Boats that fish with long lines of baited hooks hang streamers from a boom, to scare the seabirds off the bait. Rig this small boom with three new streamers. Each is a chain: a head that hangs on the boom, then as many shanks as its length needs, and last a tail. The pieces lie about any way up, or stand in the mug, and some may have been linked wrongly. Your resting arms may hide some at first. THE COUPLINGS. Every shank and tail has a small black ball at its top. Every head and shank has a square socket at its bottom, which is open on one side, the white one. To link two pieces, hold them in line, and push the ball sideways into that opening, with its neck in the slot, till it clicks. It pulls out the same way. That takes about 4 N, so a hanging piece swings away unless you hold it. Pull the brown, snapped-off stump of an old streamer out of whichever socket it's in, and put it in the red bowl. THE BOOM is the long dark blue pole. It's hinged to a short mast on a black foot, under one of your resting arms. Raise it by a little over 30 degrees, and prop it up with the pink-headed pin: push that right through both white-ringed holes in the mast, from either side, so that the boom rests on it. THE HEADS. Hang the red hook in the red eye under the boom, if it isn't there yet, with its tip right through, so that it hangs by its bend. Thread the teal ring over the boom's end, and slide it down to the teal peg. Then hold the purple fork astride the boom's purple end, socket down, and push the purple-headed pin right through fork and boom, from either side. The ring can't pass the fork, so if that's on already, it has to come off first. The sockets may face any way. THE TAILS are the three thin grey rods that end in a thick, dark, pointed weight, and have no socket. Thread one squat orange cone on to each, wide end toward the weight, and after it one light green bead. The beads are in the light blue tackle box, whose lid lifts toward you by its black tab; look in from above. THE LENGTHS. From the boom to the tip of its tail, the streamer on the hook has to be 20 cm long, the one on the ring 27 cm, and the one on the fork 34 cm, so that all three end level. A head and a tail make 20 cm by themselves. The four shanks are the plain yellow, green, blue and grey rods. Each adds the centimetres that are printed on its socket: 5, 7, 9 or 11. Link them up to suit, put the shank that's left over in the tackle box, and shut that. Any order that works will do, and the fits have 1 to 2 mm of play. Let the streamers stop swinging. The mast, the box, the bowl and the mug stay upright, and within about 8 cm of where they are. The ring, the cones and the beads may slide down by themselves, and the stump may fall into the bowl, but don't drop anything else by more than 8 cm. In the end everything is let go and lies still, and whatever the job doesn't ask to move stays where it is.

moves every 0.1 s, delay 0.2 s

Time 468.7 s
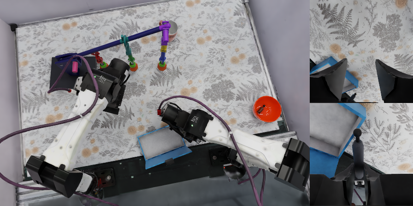C580 R531705258496600502558501582015 L462687286477597506522499597052

R460496493500457498490
R459501492501463499490
R459505492501468500490
R466513493501477501490
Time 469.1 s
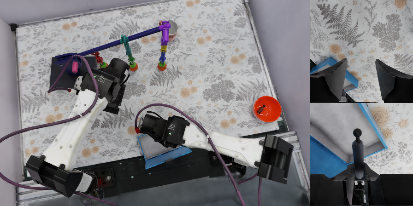C580 R514703256495600501514499599015 L462687286477597507523499597052

R469518495501483503490
R479523498501490503490
R485524499501493503490
R493522500500496502490
